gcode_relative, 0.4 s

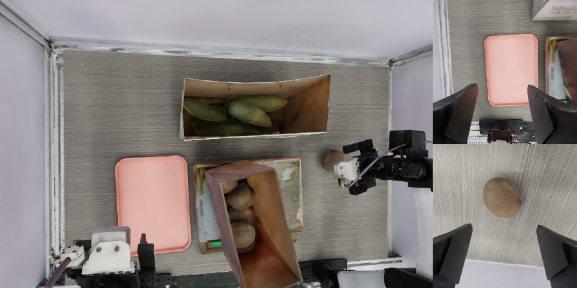R 388 -329 129, -3 26 -96, 98 19 2, 83. L 285 289 380, 66 0 -75, 0 -100 0, 65. Camera 455 204 852, -1 -17 -99, 0 -99 17

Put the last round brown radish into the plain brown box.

T1 G91 G1 X1.1 Y-6.9 Z-8.8 A-0.3 B0.7 C-0.3 S83.9
T2 G91 G1 X0.0 Y0.0 Z0.0 A0.0 B0.0 C0.0 S65.1
